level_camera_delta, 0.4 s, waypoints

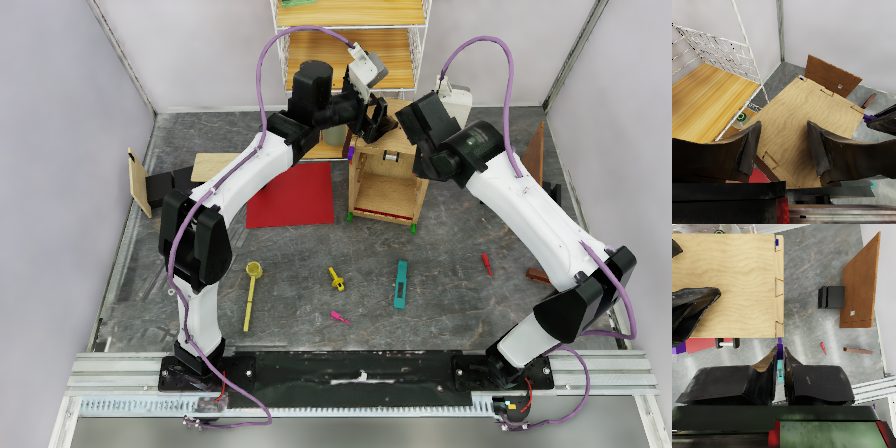R 166 683 521, 15 69 71, 98 0 -21, 8. L 81 666 647, 85 21 48, 48 4 -88, 69. Camera 955, -2 87 50, 100 3 0

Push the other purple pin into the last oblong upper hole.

R502500511503503500492 L501517495495502503501
